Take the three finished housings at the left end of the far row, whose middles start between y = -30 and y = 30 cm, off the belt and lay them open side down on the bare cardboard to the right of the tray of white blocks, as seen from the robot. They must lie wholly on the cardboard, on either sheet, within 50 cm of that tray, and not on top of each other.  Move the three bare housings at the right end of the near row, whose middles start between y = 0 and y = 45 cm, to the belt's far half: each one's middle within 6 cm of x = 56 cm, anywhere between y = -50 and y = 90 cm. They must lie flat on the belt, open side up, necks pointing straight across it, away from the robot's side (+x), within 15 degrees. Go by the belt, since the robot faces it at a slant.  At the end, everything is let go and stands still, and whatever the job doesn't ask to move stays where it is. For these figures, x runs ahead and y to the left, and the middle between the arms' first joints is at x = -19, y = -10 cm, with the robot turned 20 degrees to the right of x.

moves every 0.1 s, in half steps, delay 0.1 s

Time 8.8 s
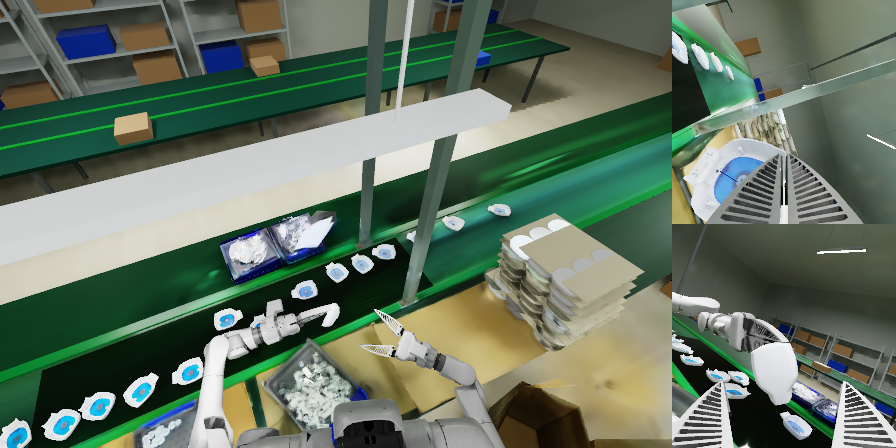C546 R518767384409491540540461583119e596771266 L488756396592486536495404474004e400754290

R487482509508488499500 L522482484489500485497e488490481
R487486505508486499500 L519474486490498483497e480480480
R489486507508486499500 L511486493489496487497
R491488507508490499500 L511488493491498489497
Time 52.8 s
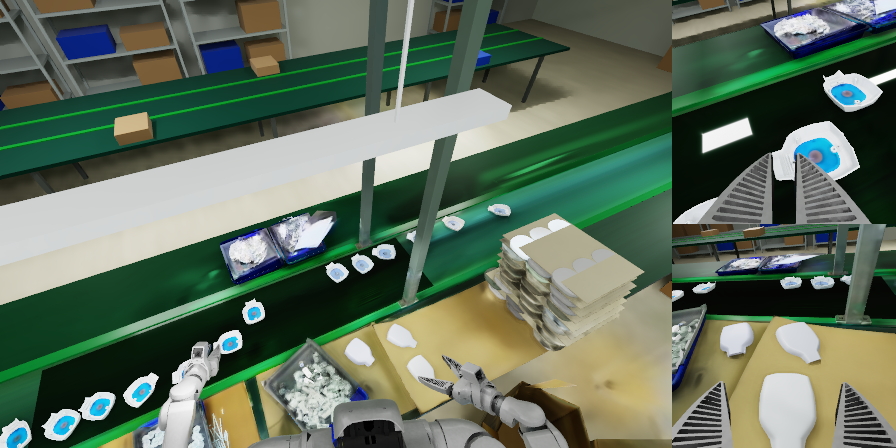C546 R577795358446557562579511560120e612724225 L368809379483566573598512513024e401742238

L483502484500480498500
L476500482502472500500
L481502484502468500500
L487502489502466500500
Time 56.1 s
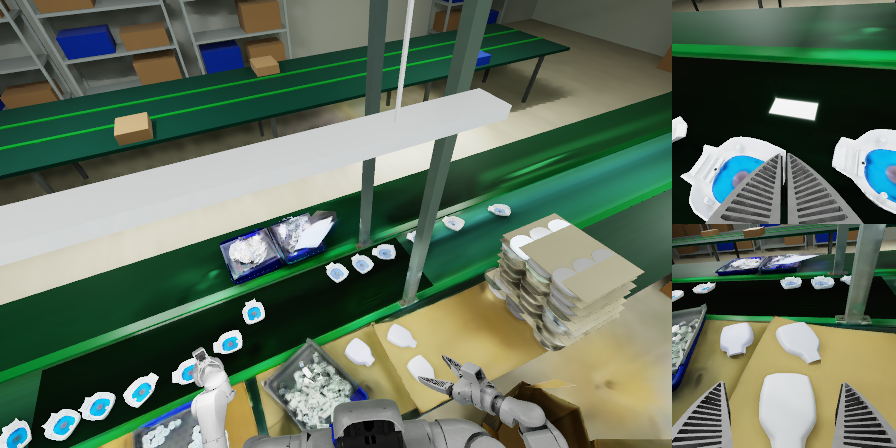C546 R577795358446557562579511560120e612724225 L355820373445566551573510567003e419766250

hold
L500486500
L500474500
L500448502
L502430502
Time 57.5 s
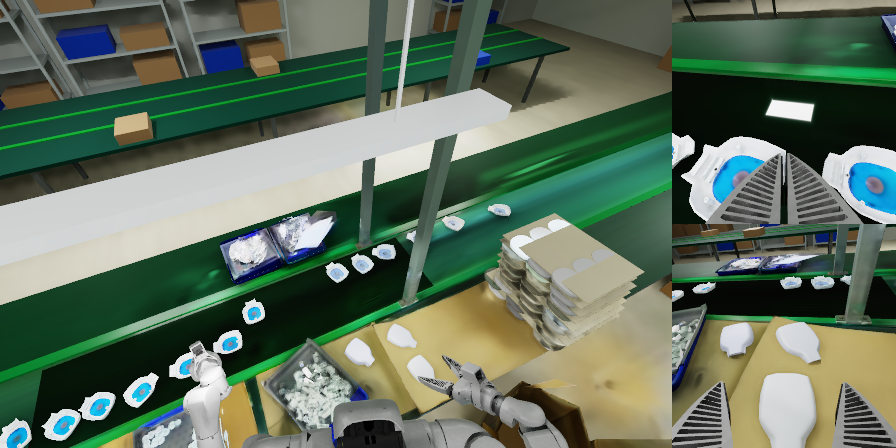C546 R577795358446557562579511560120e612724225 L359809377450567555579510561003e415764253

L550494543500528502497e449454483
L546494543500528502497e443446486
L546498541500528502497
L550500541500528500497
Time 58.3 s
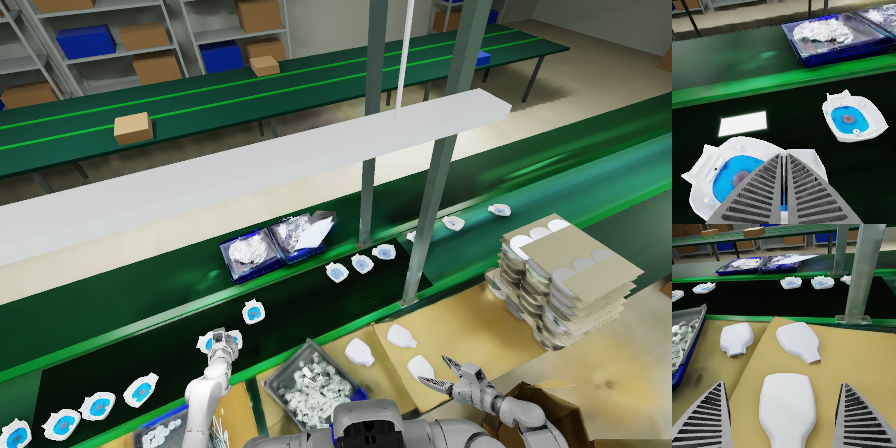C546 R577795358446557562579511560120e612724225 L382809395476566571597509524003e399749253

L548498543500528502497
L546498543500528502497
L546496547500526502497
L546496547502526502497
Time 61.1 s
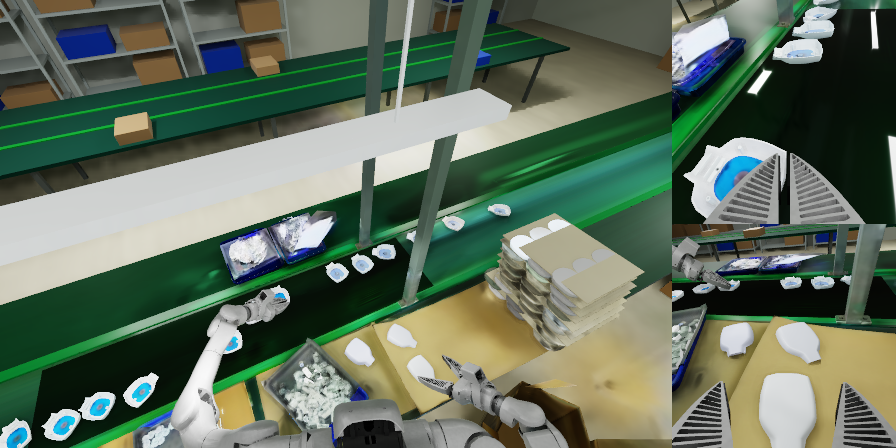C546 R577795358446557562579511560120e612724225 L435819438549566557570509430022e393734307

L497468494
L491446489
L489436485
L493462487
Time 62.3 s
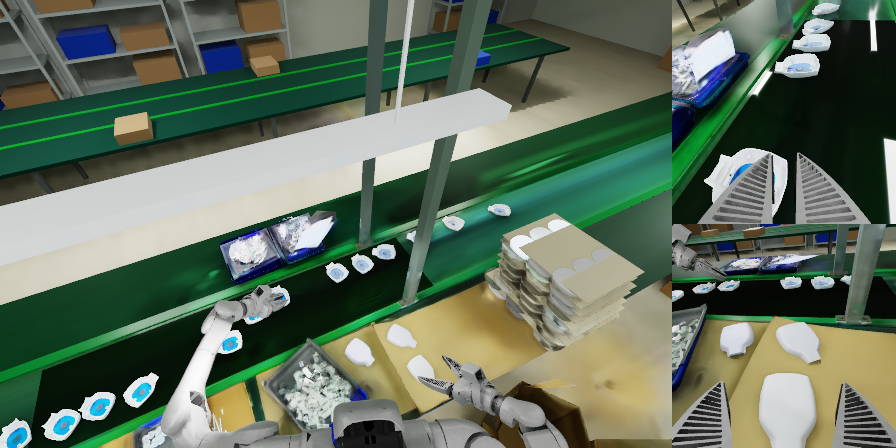C546 R577795358446557562579511560120e612724225 L433808436548566557570510430023e390730303

hold
hold
hold
L498492476498494500500
L498482454494486501500
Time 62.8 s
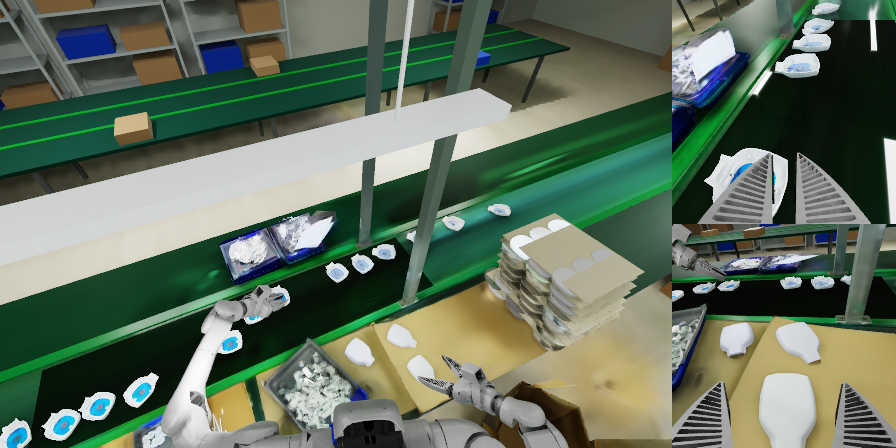C546 R577795358446557562579511560120e612724225 L433806435547566559572510431023e389729301

L486496436489482505500
L472508431489482505500
L464514430489484505500
L464520430487484505500
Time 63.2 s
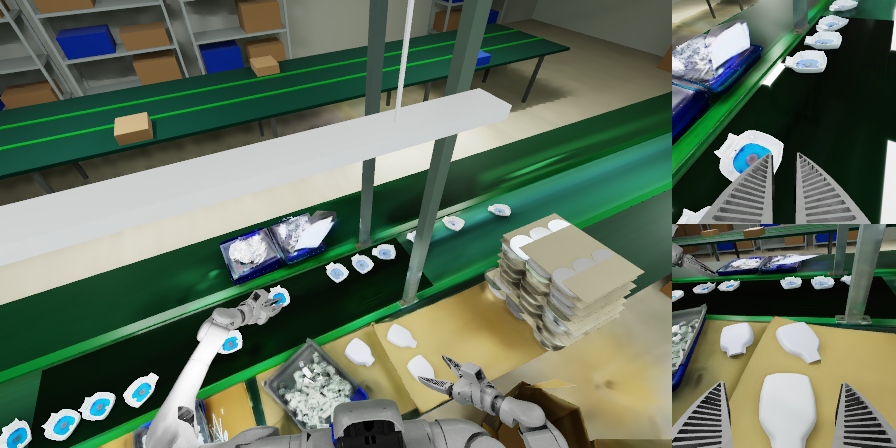C546 R577795358446557562579511560120e612724225 L428803424538570561580508441023e386726290

L462520434487484505500
L462520436487484505500e498504454
L460522438487482505500e500512456
L464524440490482503500
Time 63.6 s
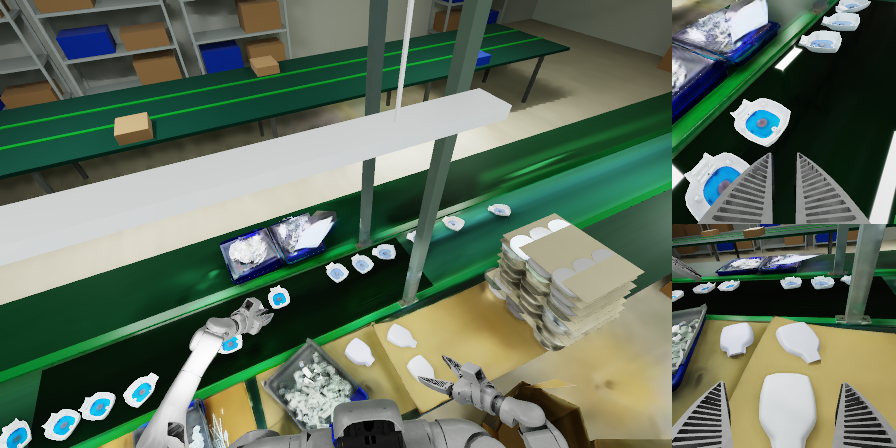C546 R577795358446557562579511560120e612724225 L418804413527575560587508451023e384724281

L466522440490484501500
L464524440488484501500
L461522444488482503500
L459520448490482503500
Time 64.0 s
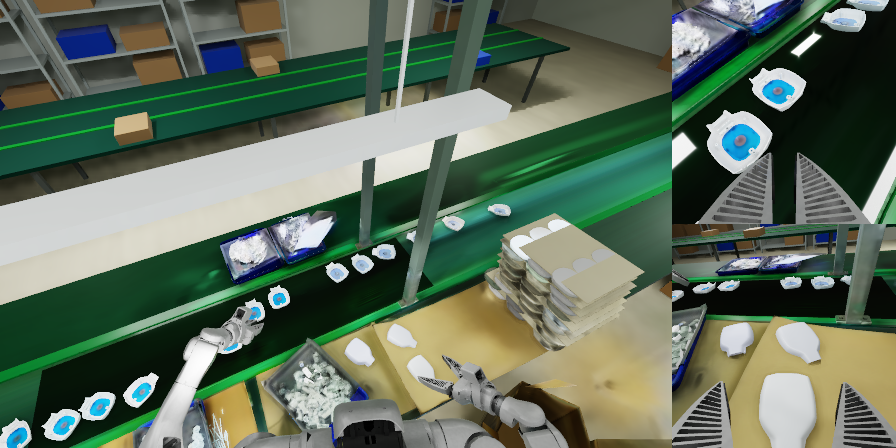C546 R577795358446557562579511560120e612724225 L408806403517580558593507463023e385726274

L466516455490484503500
L472516459490484503500
L476508474492482503500e500498496
L482506480492482501500e499496506
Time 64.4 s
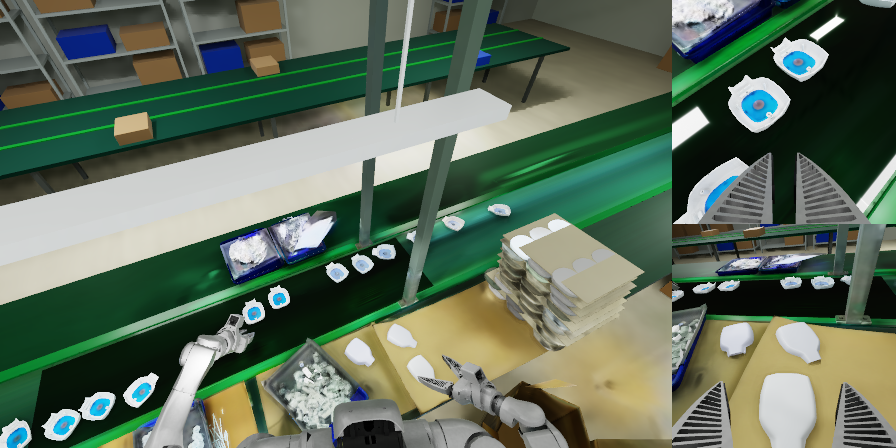C546 R577795358446557562579511560120e612724225 L402809394509584554596506474023e386729271

L477502488493482505500
L485500491493482505500
L495496493494484501500e494484522
L482496496494484503500e492470523
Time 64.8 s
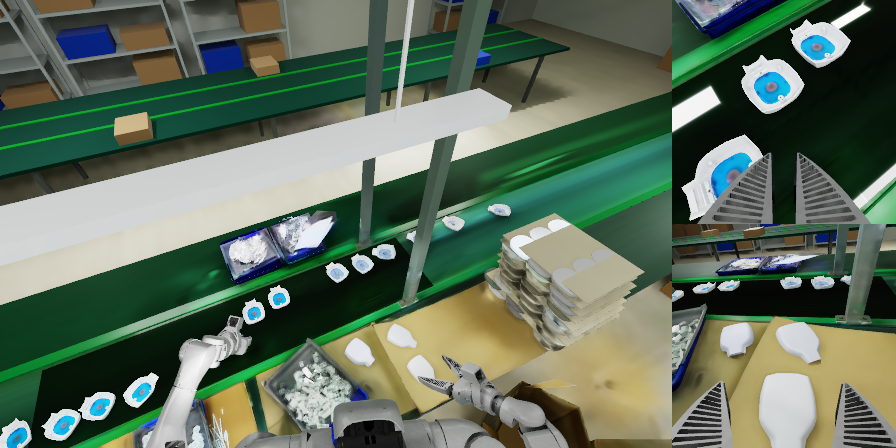C546 R577795358446557562579511560120e612724225 L399811391500587549599507486024e386729273

L482494500496490504500
L486492503498490504500
L488498499496488504500e492470515
L492498499496490502500e489450515
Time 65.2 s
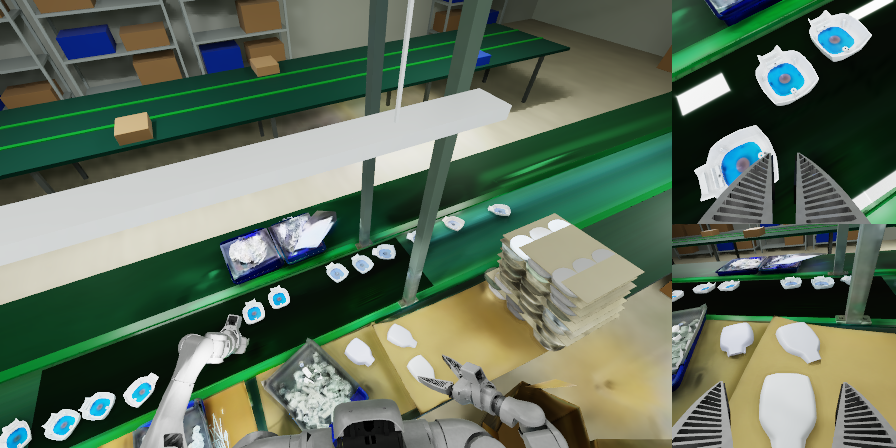C546 R577795358446557562579511560120e612724225 L397812390495589545599509494024e385725277

L480492500497488506500
L486498495496488504500
L488496499498490502500e494454516
L488494503500492502500e495450512
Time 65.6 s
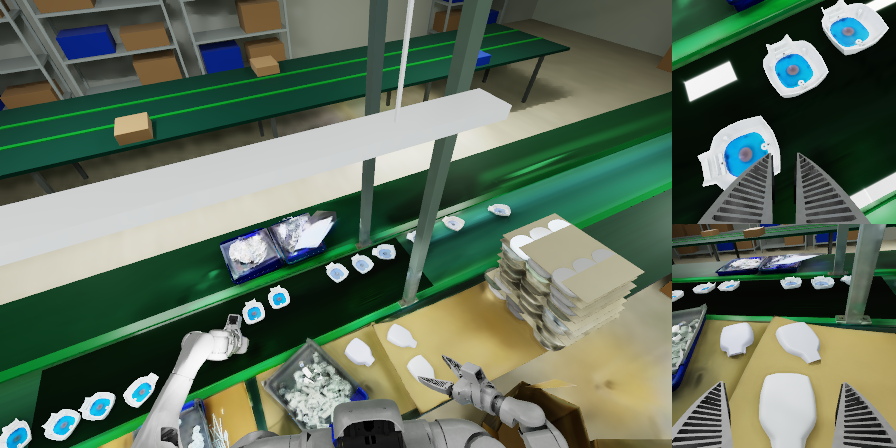C546 R577795358446557562579511560120e612724225 L395811389490590542599510502024e383719279

L492498499
hold
hold
hold
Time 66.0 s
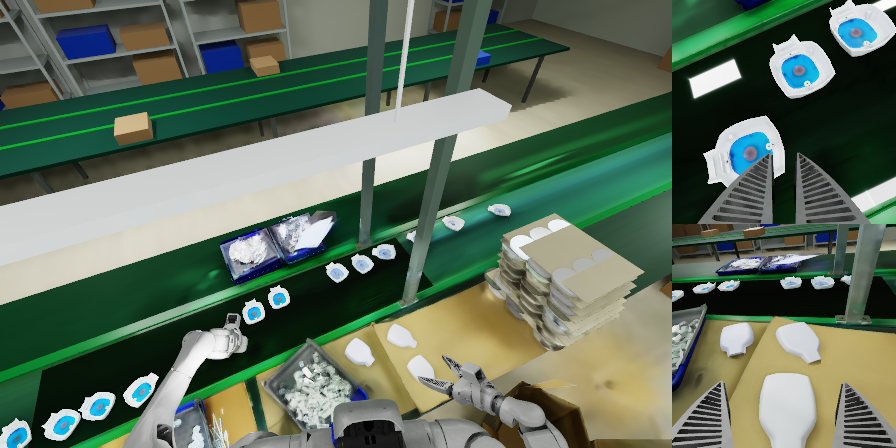C546 R577795358446557562579511560120e612724225 L394811389488590541599511503024e383714280

hold
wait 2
L498514504
L495528506
L495530510
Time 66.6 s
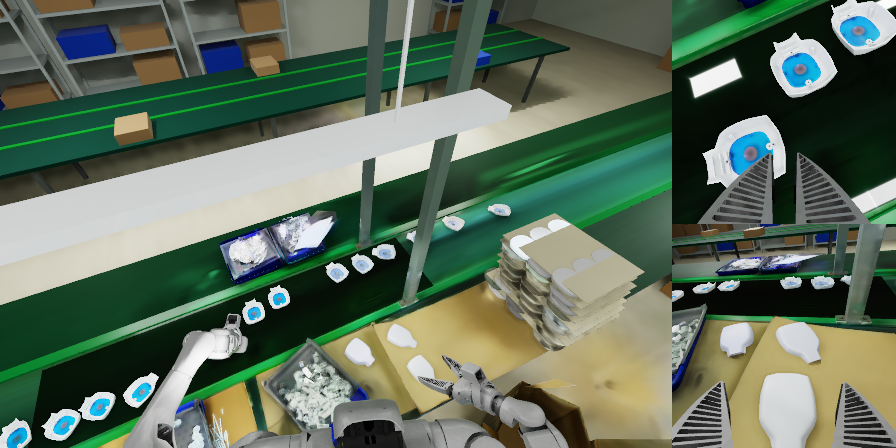C546 R577795358446557562579511560120e612724225 L393814389488590541599512503024e383715281

L497528510
L499524510
L499520508
L499512508
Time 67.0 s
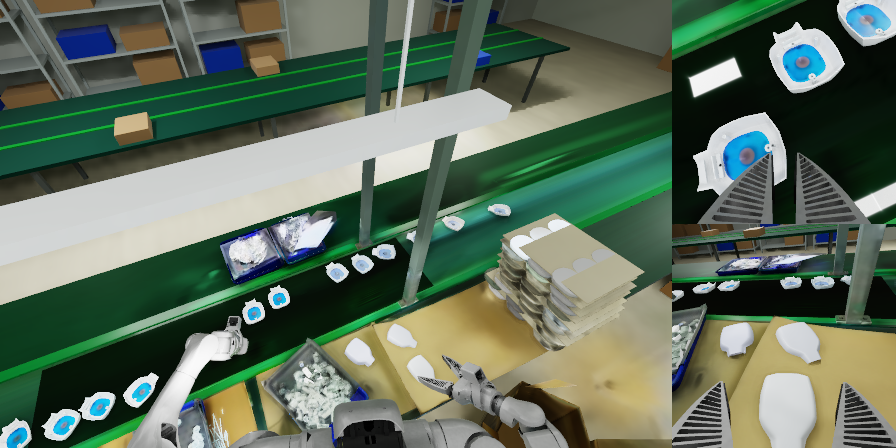C546 R577795358446557562579511560120e612724225 L392819390488590541599512503024e383718282

L499510506
L502504504500500500476
L502502502498500500476
L502500502500500500495
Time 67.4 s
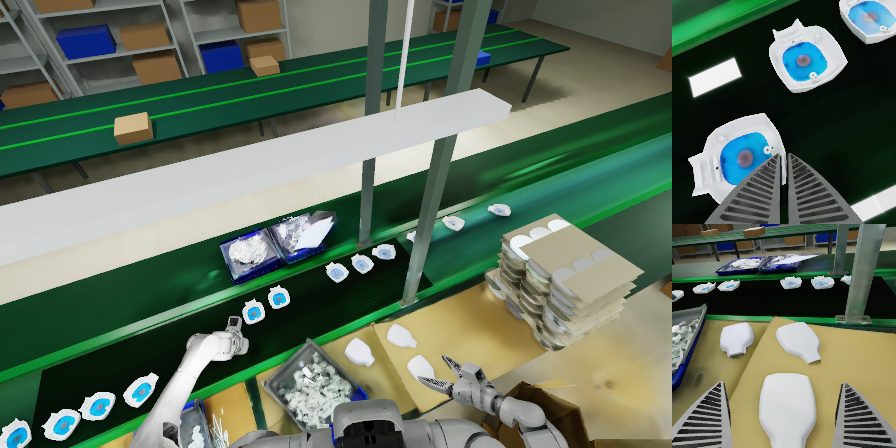C546 R577795358446557562579511560120e612724225 L392821391488591541599512503003e384719282

hold
hold
hold
L500486500
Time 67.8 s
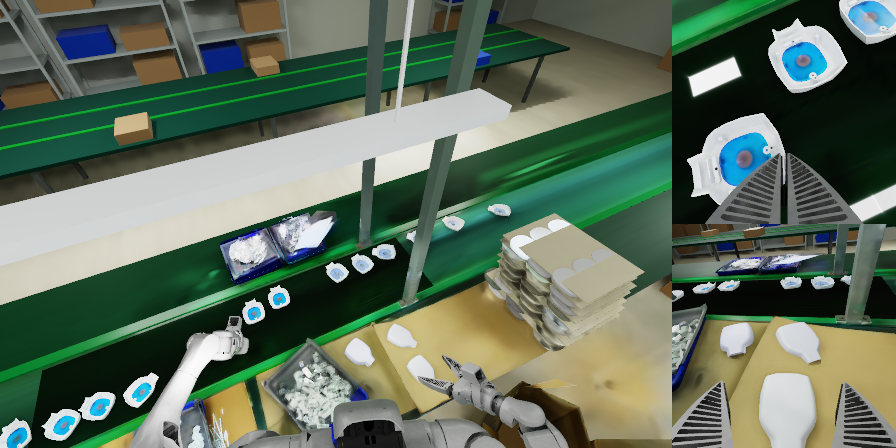C546 R577795358446557562579511560120e612724225 L393821391488591541599511503003e384718283

L500472500
L500450498
L498432496
L496454500
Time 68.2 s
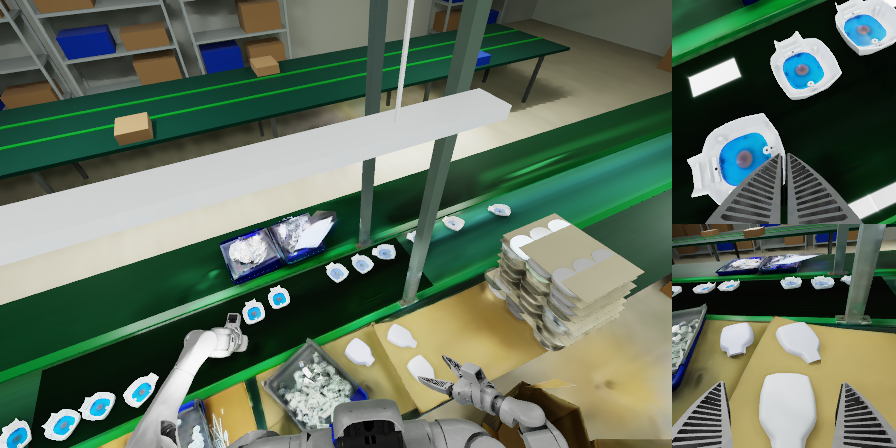C546 R577795358446557562579511560120e612724225 L393811391489590541599511504003e383716282

L496488498
hold
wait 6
L523498516498514500497
L543498534500530500497
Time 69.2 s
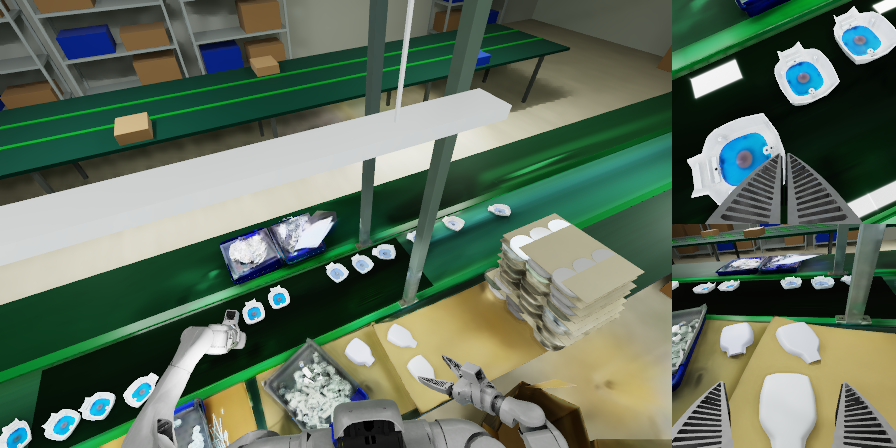C546 R577795358446557562579511560120e612724225 L395812390490592539599511499003e383714284

L545478559506534501497
L555486554502534498497
L555484557502534498497e502486544
L553480559504534498497e502478544
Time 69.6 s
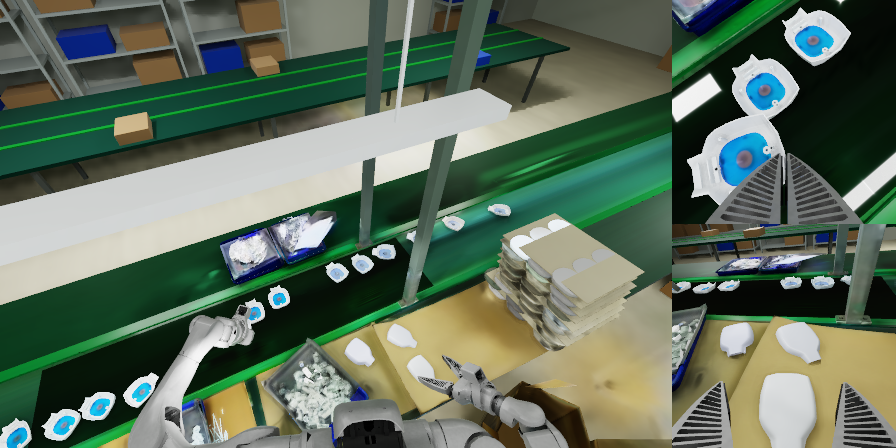C546 R577795358446557562579511560120e612724225 L406813398501592539596510474003e384714292

L546470567508532499497
L550476563506532499497
L556482562506534499497
L556480564506534499497
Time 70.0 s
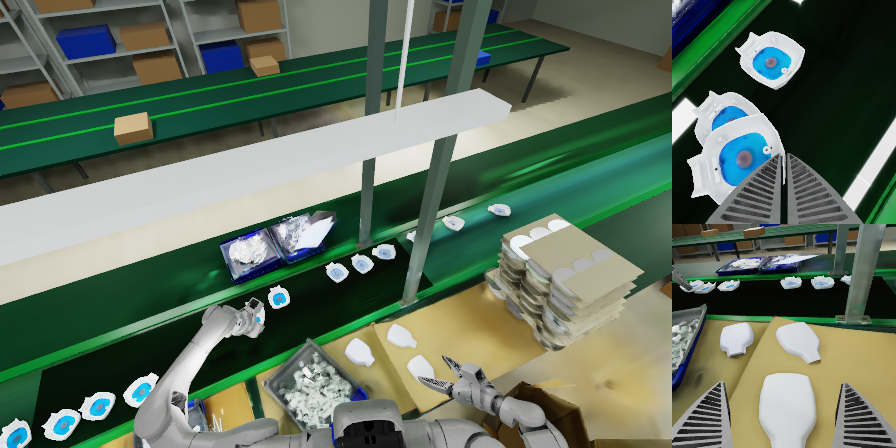C546 R577795358446557562579511560120e612724225 L415812407511592539587510451003e385712301

L556482562506534499497
L556480564506534499497
L556482562504534498497
L558484562504534496497
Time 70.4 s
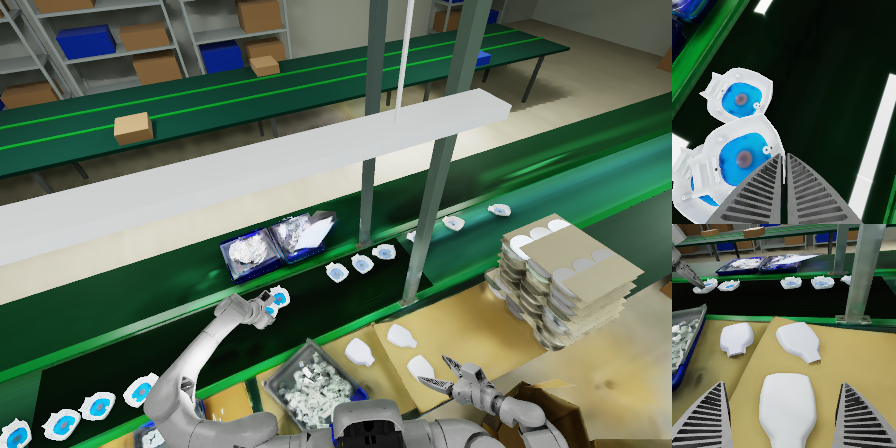C546 R577795358446557562579511560120e612724225 L425812416520591535573510432003e388712311

L559486560504536496497
L557490556504536498497
L559490556504534498497
L559494554504536498497
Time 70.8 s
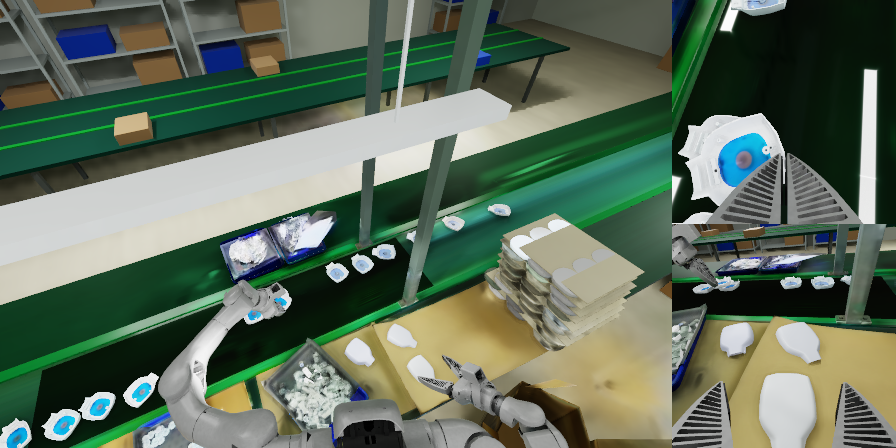C546 R577795358446557562579511560120e612724225 L436812426529591530554510416003e393711322

L559496554502536500497
L559498552502536500497
L561498550502536498497
L560504548502536498497
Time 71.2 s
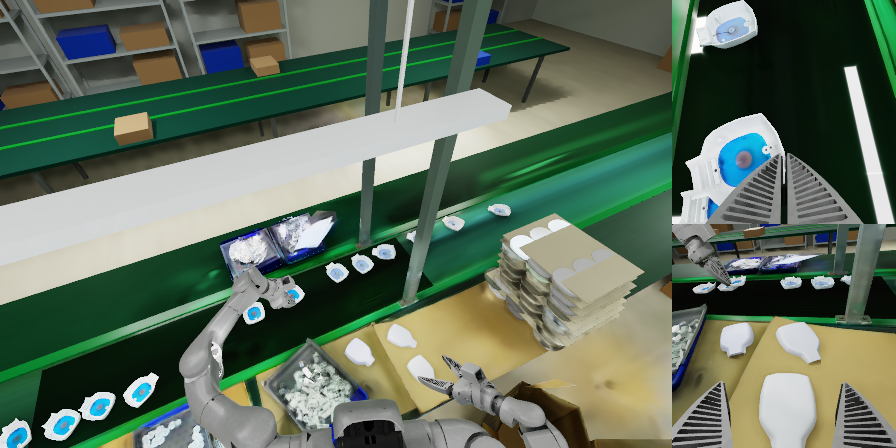C546 R577795358446557562579511560120e612724225 L446814435536591522532510406003e403712335

L550504541502536498497
L545504530502536500497
L527510517502522500497
L517516508500508500497
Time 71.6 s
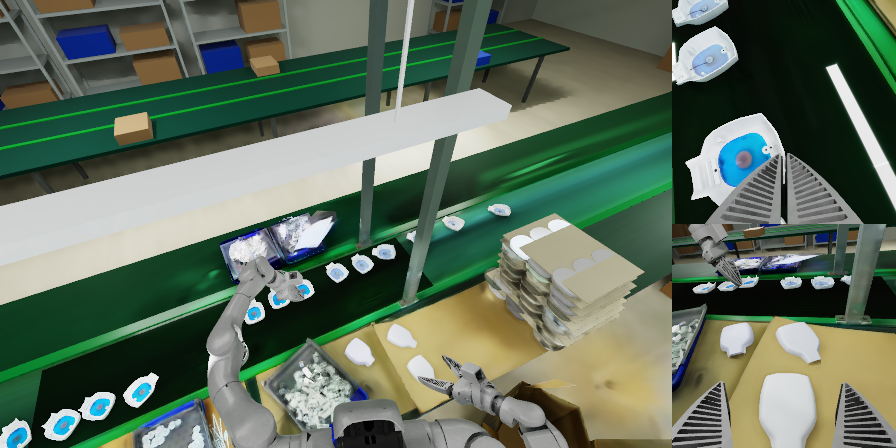C546 R577795358446557562579511560120e612724225 L454815441541590515511511401003e416711346

L504522498e521498512
L504520496
L504508504
L506508503
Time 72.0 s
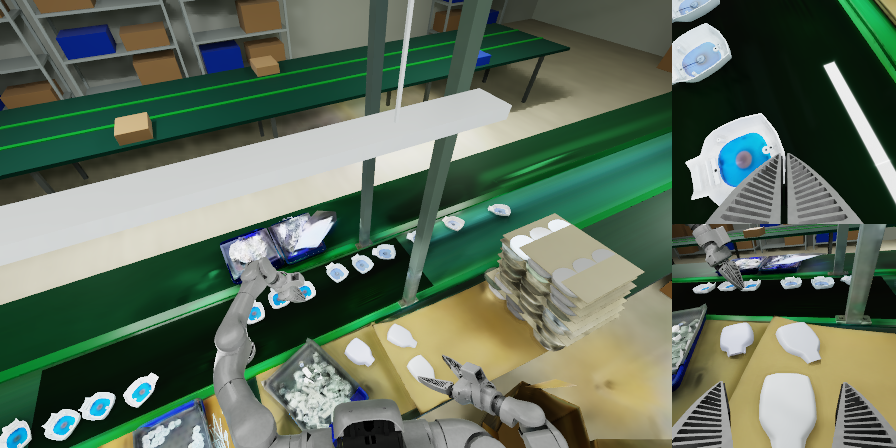C546 R577795358446557562579511560120e612724225 L453819441540591514511511401003e420711348

L506508501502502500523
L506506499500502500523
L498488496500502500516e494484499
L499468494
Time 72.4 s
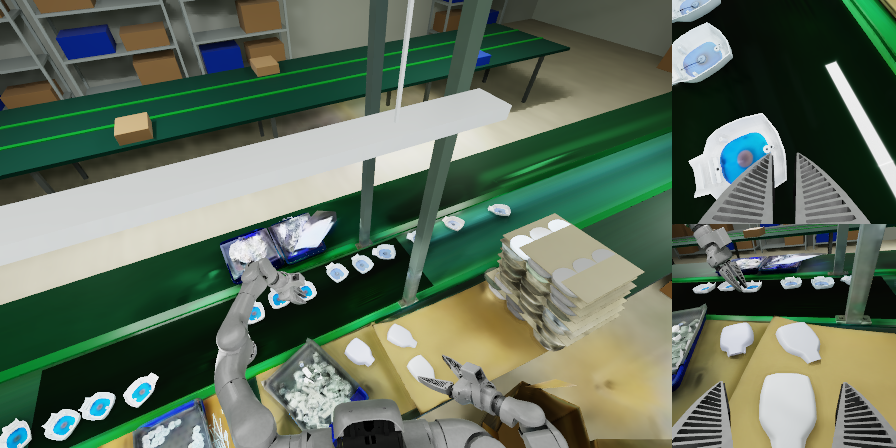C546 R577795358446557562579511560120e612724225 L455820440540591513510510401024e419710348

L492436503502500500536
L490426499500500500536
L494418497500500500518
L496412500
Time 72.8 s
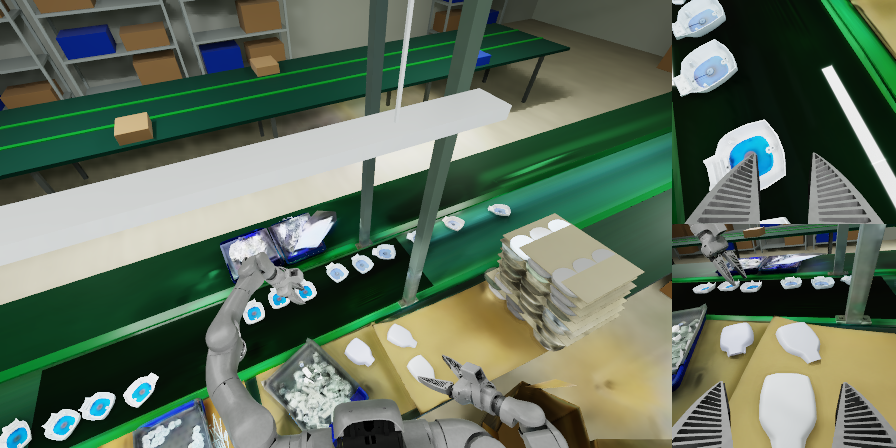C546 R577795358446557562579511560120e612724225 L453806440540591514510511401059e415705346

L498446502
L500480502
hold
hold
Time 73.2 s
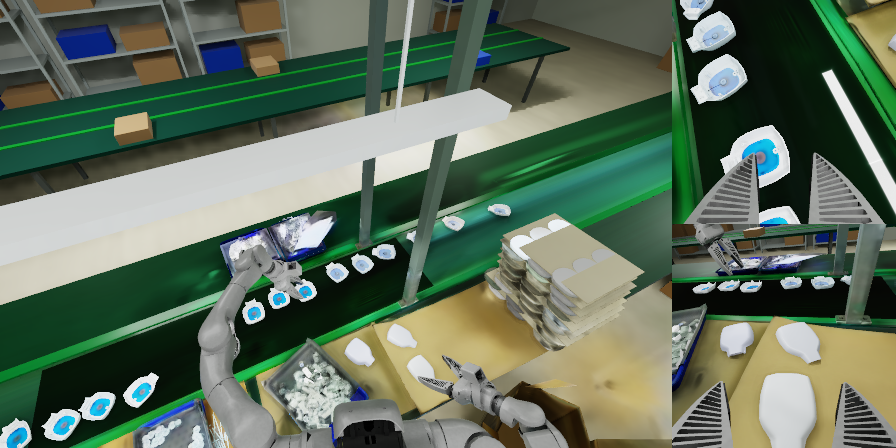C546 R577795358446557562579511560120e612724225 L453800440540590515510511401059e412701345

hold
hold
hold
hold
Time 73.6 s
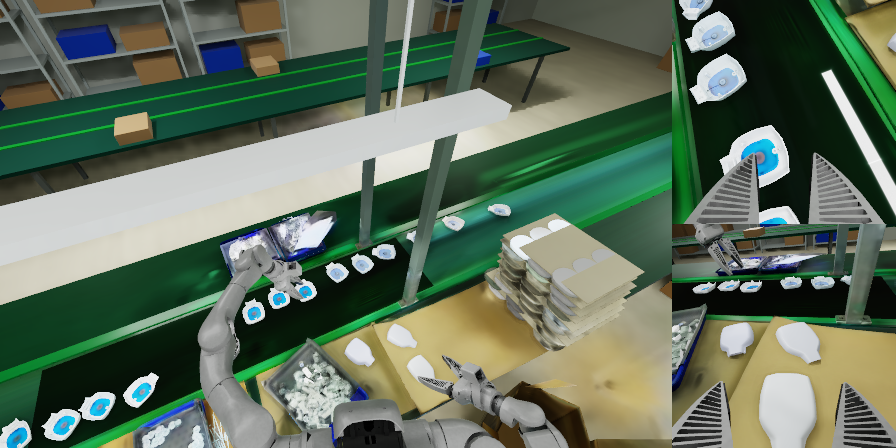C546 R577795358446557562579511560120e612724225 L453800440540591514510511401059e412701345

hold
hold
hold
hold
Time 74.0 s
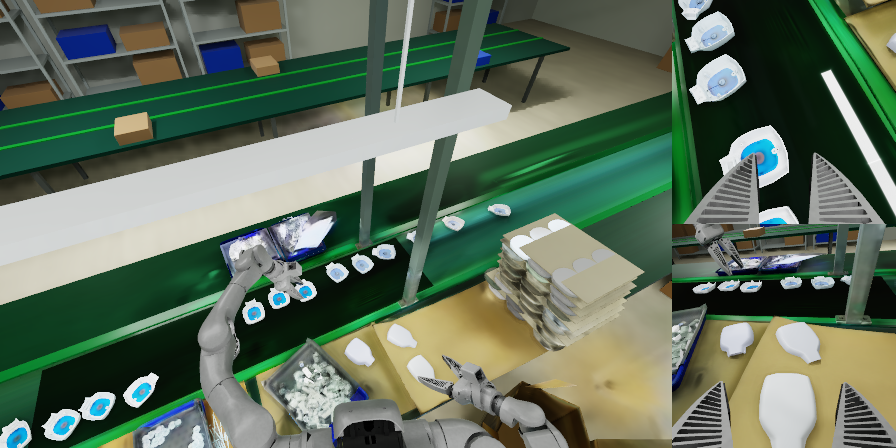C546 R577795358446557562579511560120e612724225 L453800440540591514510511401059e412701345

hold
hold
hold
hold
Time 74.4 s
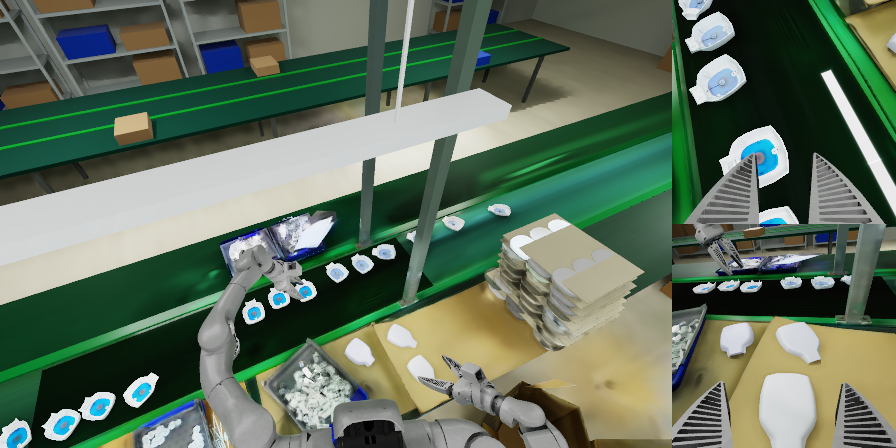C546 R577795358446557562579511560120e612724225 L453800440540591514510511401059e412701345

done
